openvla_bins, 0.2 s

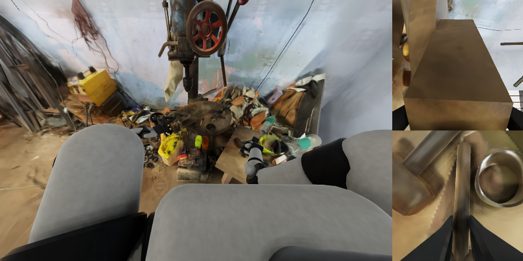R 389 165 856, 19 24 95, 82 49 -29, 18. L -131 -54 686, 79 -45 42, -2 -70 -72, 60. Base. Camera 756, 0 -69 -72

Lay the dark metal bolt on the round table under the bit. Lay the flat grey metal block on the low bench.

128 128 128 127 128 128 0 128 128 128 128 128 127 53 128 128 128
